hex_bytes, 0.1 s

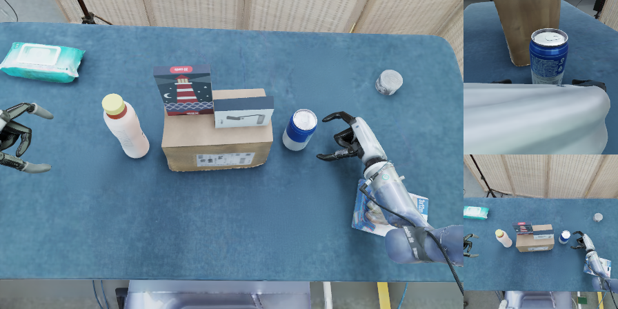R 244 684 329, -89 40 22, 25 0 97, 86, tips -14 84 124, -24 157 131, -26 82 77, -42 82 68, -57 81 56. L -328 572 259, 83 53 17, -7 -19 98, 87, tips 9 77 129, 23 154 139, 34 77 102, 40 80 69, 56 80 59. Camera 758, 4 92 38, 100 -4 0

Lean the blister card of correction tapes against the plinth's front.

7DC7AF78F8107938010FE800800800800800800800800800800800800800800800800800800800800800212800800800800800800800800800800800800800800800
